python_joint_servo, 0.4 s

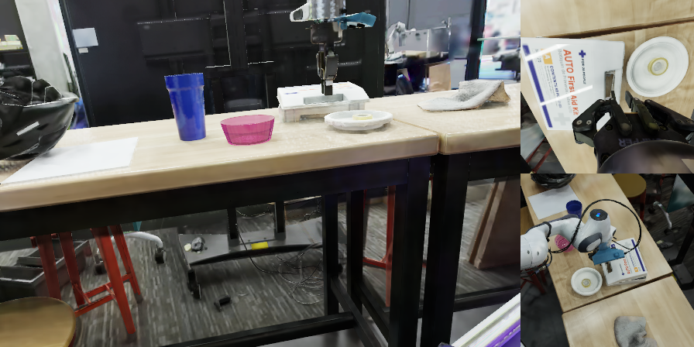R joints 1 9 -5 -107 0 120 -65, 612 -44 80, 4 -3 -100, -87 49 -5, 29. Camera -78 578 173, 82 -48 -32, -53 -85 -8
arm.servo_j([0.022, 0.159, -0.093, -1.872, -0.004, 2.086, -1.127])
arm.gripper.move(0.029)

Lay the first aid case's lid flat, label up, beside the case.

arm.servo_j([0.023, 0.199, -0.096, -1.864, -0.006, 2.126, -1.102])
